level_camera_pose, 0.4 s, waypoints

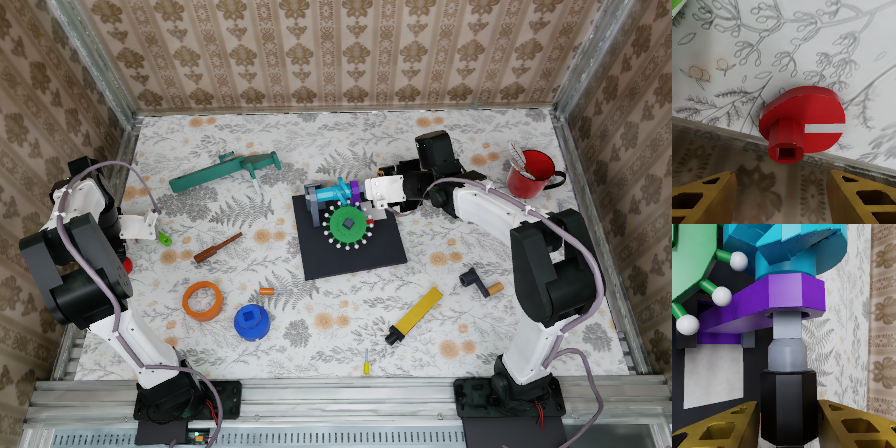R 81 845 580, -58 66 47, -14 -65 75, 27. L -504 899 462, -28 96 -1, 29 8 -95, 44. Camera 965, -2 87 50, 100 2 0
R520711395442566547486435575027 L374725365472596499529508405044

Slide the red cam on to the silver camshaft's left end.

R514710394438564544486435575025
